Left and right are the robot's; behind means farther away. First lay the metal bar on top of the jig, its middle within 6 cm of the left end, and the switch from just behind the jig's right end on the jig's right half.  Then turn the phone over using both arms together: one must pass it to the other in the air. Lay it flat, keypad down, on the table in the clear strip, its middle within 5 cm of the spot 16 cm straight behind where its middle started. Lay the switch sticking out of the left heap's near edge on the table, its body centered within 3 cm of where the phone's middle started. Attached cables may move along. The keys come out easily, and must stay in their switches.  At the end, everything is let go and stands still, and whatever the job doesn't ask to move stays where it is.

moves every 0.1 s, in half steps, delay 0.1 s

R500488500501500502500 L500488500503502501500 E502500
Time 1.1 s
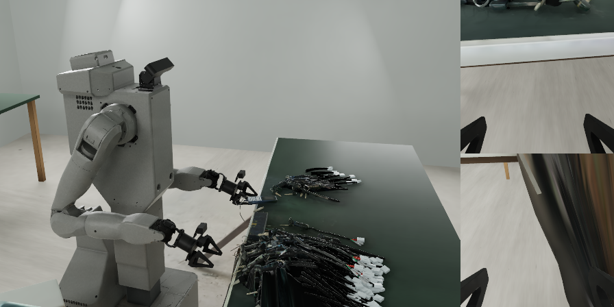C520 R491739627588537470468499405089e342727681 L530735745590533472470501405089e376727787 E500547

R501474497501502502500 L499474498503506501500
R503444497502502506491 L497444499508514499489
R503424497505502509492e524514478 L497418499513518500490
R506394494505502509487e543520470 L497392499517524501484
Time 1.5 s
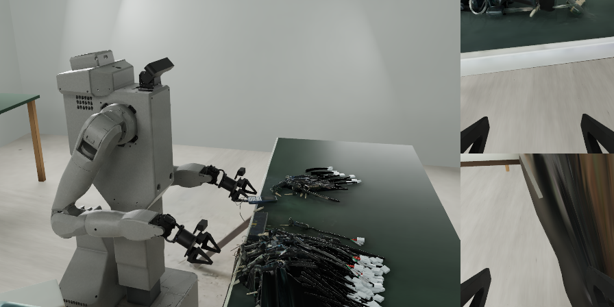C520 R490733628585545471468500405080e345728680 L529728746586539468463505407078e381727794 E500547

R509382495504502511491 L497378499519526500489
R505386494503502516486 L499380496518528498485
R513418494503502503491 L501428491510518497491
R505416496502498514500e509460180 L500436487510518499500
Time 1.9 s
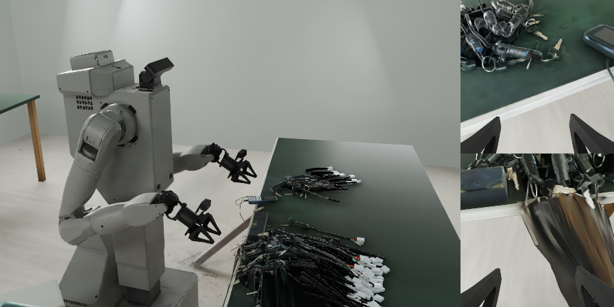C520 R491715627582549471466502406061e352731670 L529706746581543460449517416058e394727809 E500547

R513408494504498526494e559440137 L495452478514524506496e590484578
R529388493507496527494e592414151 L500446473520530502495e605442613
R525400494504498532500e589400205 L504460480514520498500e563426587
R518416492502498533500e578390257 L499478484511514501500e528416560
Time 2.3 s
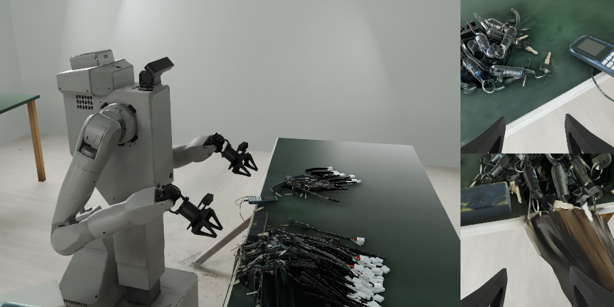C520 R494708627581553473465505406055e354727647 L528700743574549454439522424054e406721820 E500547

R538436486503496535500e589386287 L499488477512518505500
R533458485501498537500e574396344 L499490484508512504500
R553472475503496528500e583402373 L500486475511516503500
R542478474500500521500e559418429 L503484484509512501500
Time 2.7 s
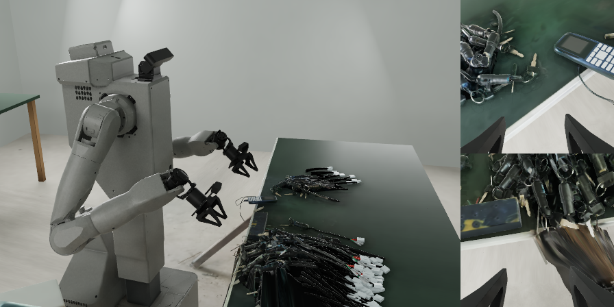C520 R498701627573565477467503406055e362714627 L528701740569554452432526432054e410708829 E500547

R527478481498504513500e533432479 L500488487503508501500
R509480495499506509500 L504482501
R513482502504504511500 L495490491501504502500e499426515
R542480495507500510493 L492494475508514506500e530418528
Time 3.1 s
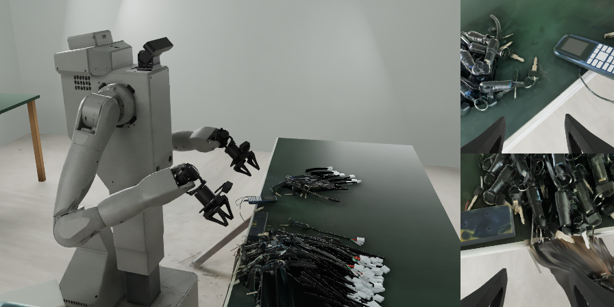C520 R502700625567570476466500406055e369703621 L529700738567555451429528435054e412696832 E500547

R537480490505500509493 L496490480508514504500
R524466488500506506500 L510478497
R534470489502502508500 L506482487506508500500
R530484495505502509500 L496492482505508503500
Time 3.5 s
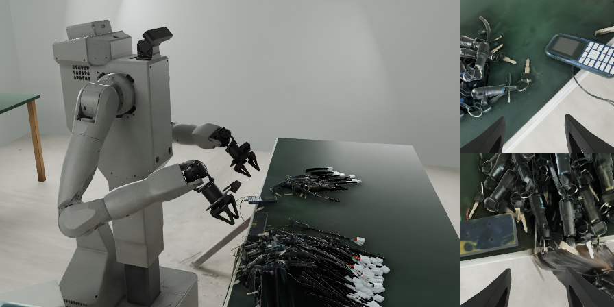C520 R508700624562575478465501406048e373694621 L529701736563559450425530441054e415684835 E500547

R521476493501504510500 L500486487501506502500
R528468489502504506500 L508478493504508499500e519430507
R524476497503504510500 L501486489504506501500
R546476492506502511500 L502484479509512501500
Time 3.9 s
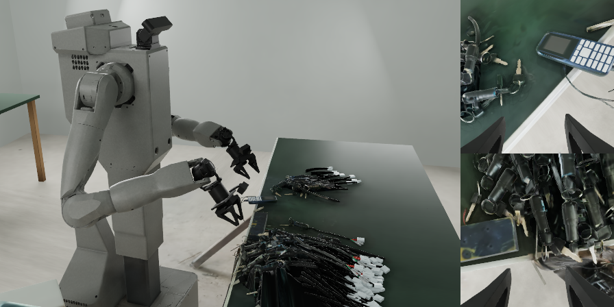C520 R512700623556580479464500407048e379684621 L528701733558562448421530447054e417674836 E500547

R536472495504504511500 L506482486506510500500
R552468486505502509500 L505480475507516502500
R536470487503504510500 L506482487506510500500
R522474495501504510500 L503484491
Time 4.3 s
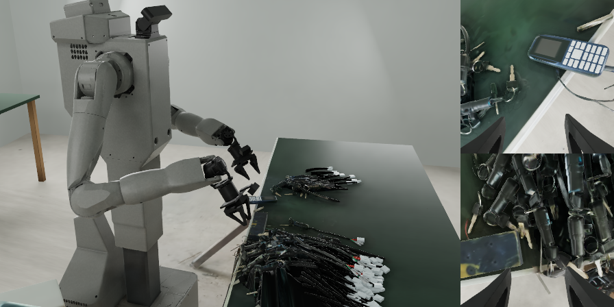C520 R519699623550585482465501406048e386674620 L528701730554566447416532455054e422664836 E500547

R530470495502506512500 L505482488504506501500
R554476493509500514495 L498488473510516505494
R546472494505504515495 L500484475506514505494
R562458478506502511500 L517472480508512499500
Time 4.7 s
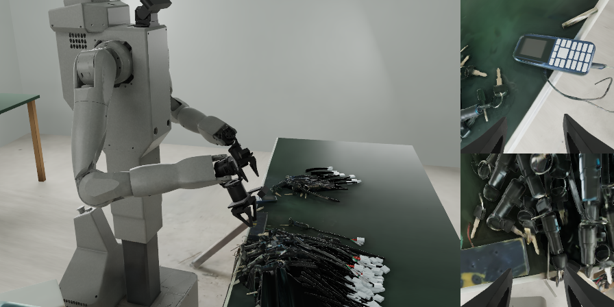C520 R525699623542589486465502406043e395663619 L527701726548570447413531463048e426654834 E500547

R543464484502508512500 L513478489506508498500
R544476488504504513500 L501484477505512503500
R529474493502506512500 L502484487504508501500
R546468494503506516500 L502486472509516503500
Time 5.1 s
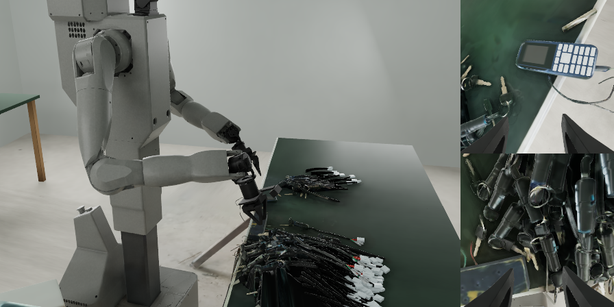C520 R531697621534593487463501407043e406650617 L529701726545573449411534471048e433645832 E500547

R568462489507506521500 L504480461516524505500
R567466487506506519500e629312371 L511476450520530504500
R563460480502506514500e619322366 L523468453520530502500
R542470468499508511500e595346375 L525474454521530502500
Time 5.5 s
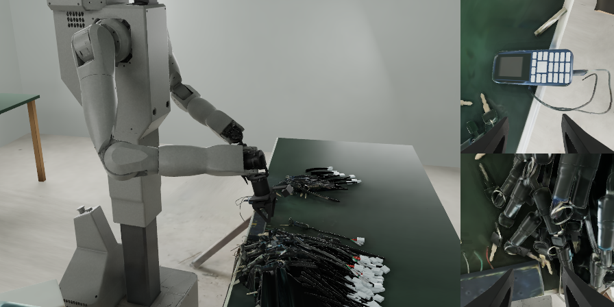C520 R539694626528596493465503406043e417637612 L527700717532581451406532492048e444638828 E500547

R525482446497510511500e574366390 L520484456522530503500
R515486443497510509500e559382408 L515488453523532505494
R512482446495510506500e545398425 L516486451525534505494e587482451
R514478451496508501500e536414440 L521484447524534503500e589480444
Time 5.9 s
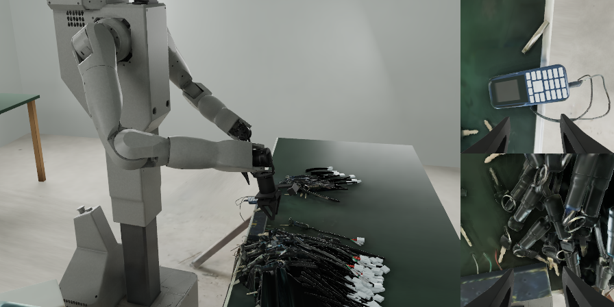C520 R540696625522597492464501407043e425624601 L528701711519590460405527516042e459636822 E500547

R516472459497508499500e528430455 L521482441524534503500e589480436
R518472469497506497500 L514482437523536505500e587478430
R516478484 L514484439525536505500e583476425
R510488497e514464485 L517482440525536505500e580474422
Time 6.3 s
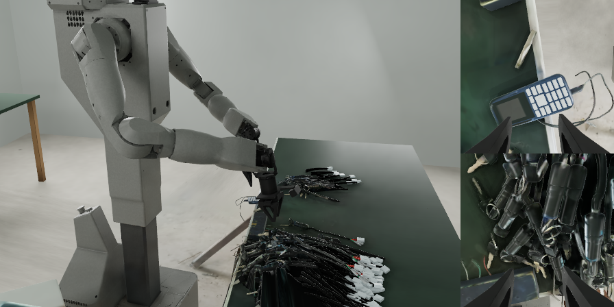C520 R542692619522597490460499408043e429615594 L529701703508596472410519539042e473633812 E500547

R502494499e515458483 L518480438522536503500e575474418
R509484495 L516480438522534503494e568474416
R518474484 L515482441520532504494
R506490494 L511492448516528503500
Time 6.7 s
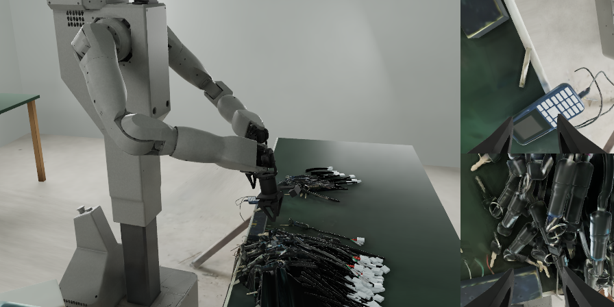C520 R543691620523597491460501408043e431612593 L531700694500599488421507561037e485630799 E500547

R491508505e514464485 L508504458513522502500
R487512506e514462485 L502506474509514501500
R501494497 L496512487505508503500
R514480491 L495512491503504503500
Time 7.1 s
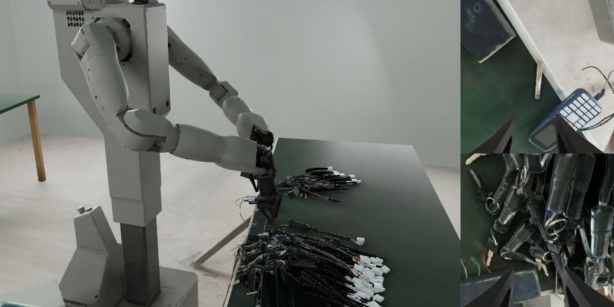C520 R541694620521597491461500408043e432609591 L532701688498600494428503569037e490628789 E500547

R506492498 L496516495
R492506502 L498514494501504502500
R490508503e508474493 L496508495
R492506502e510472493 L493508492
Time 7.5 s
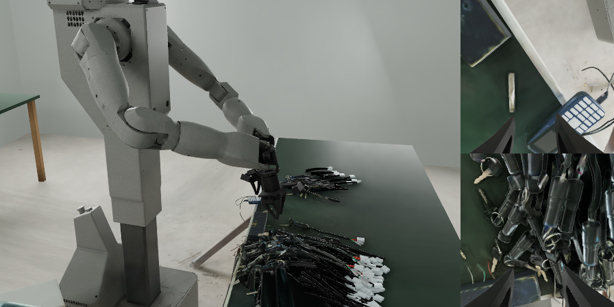C520 R541693620522597490461500408043e433607590 L533705689497600496428500569037e490629787 E500547

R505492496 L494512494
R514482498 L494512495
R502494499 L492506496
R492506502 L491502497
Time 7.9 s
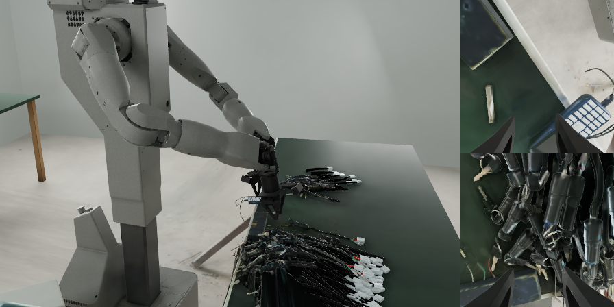C520 R543691619523597490460500408043e434605590 L533706688497600496428501569037e490629787 E500547

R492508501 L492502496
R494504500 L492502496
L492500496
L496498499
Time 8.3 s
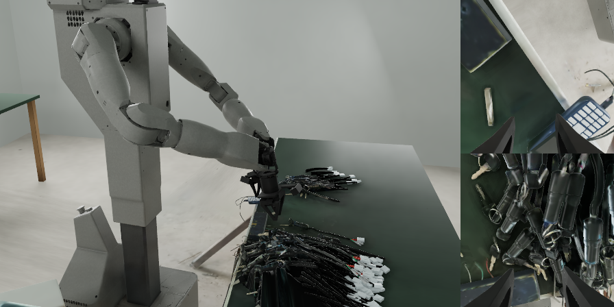C520 R542692619522597490460500408043e434604589 L532706688497600496429501570037e489629786 E500547

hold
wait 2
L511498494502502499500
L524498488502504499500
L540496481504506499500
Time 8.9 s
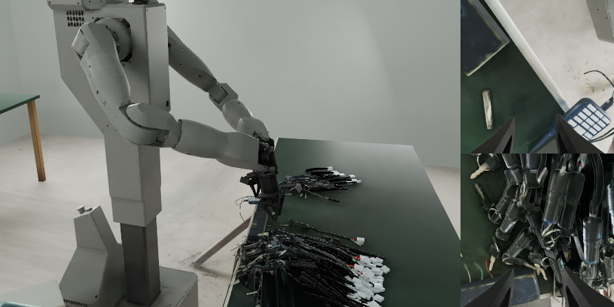C520 R542692619522597490460500408043e434604589 L533708688496600497430499571037e490629784 E500547

L550488473501506497500
L548484474501506496500
L538490480501506496495
L531498484501504497495
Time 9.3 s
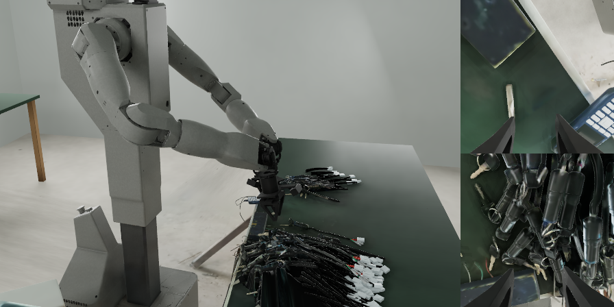C520 R542692619522597490460500408043e434604589 L541707684497600498433500574035e493628778 E500547

L524502488
L520498490
L518496490501502497500
L515494493
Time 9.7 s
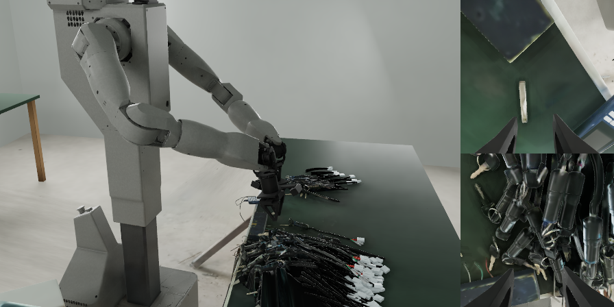C520 R542692619522597490460500408043e434604589 L544709682498600499434499575032e493627774 E500547

L510498493
L507504496
L508508498
L505504496
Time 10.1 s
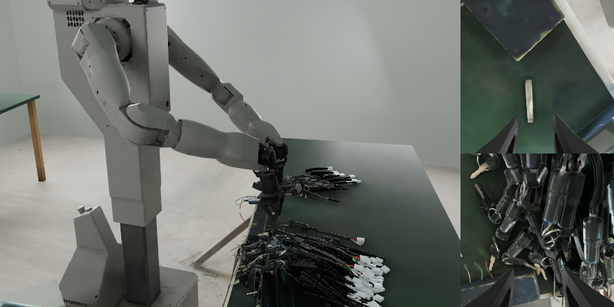C520 R542692619522597490460500408043e434604589 L546710682498600499434499575032e494627772 E500547

hold
L501494497
L502494499
L502496499
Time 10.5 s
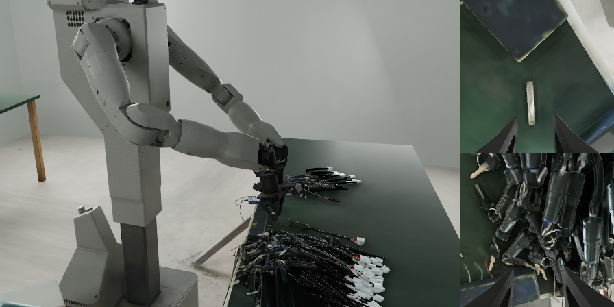C520 R542692619522597490460500408043e434604589 L546710681498600499434499575032e494627772 E500547

L503496501
L502496499
L502496499
L502496499
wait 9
L503502501
L504508501498500501500
L504512501499498503493
L503514501499496503493
L502510499
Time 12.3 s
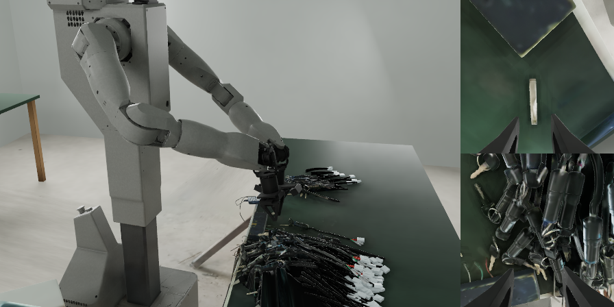C520 R542692619522597490460500408043e434604589 L548712682499600499434500575025e493627771 E500547

L499510498
L497514499
L497512499
L494512500
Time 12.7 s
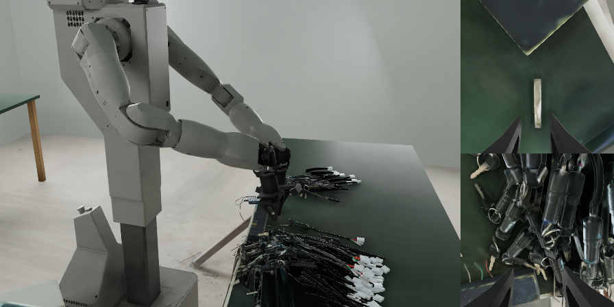C520 R542692619522597490460500408043e434604589 L549714681499600499433500575025e493627769 E500547

L494514500
L494510502
L494512502
L494514502
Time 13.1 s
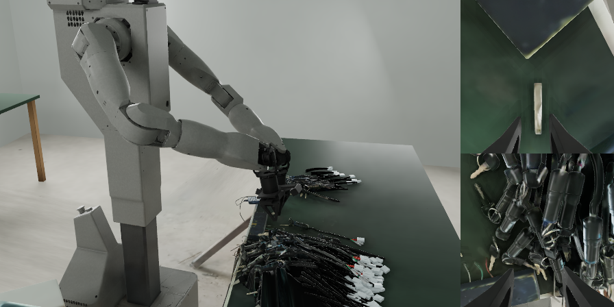C520 R542692619522597490460500408043e434604589 L549716681499600498433500575025e493628768 E500547

L494510500
L494512500
L494514500
L494512500
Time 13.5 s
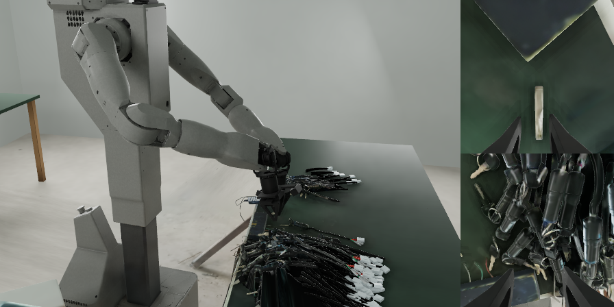C520 R542692619522597490460500408043e434604589 L549718681499600498433501574025e492628767 E500547

L492514501
L492516502
L492512502
L500500500
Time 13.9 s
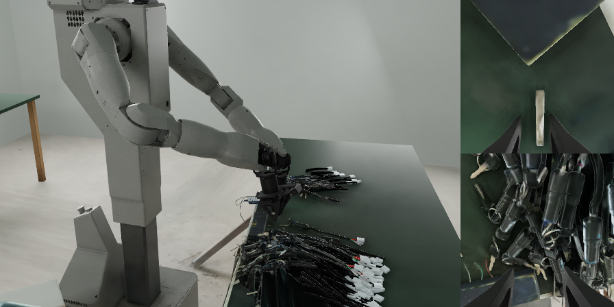C520 R542692619522597490460500408043e434604589 L549719681498600498433500574025e492628766 E500547

hold
hold
hold
L498502501500500500474
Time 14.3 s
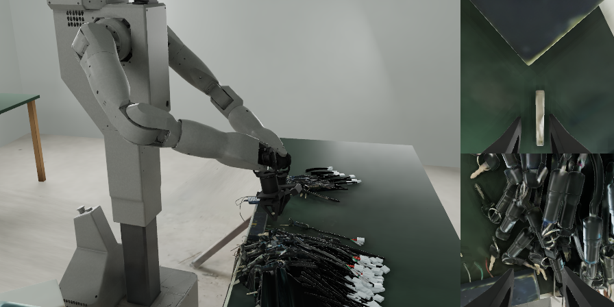C520 R542692619522597490460500408043e434604589 L549719681498600499433500575025e492628766 E500547

L498500501500500500474
L498496501500500500488
L497496503500500500494
L497476505500500500494
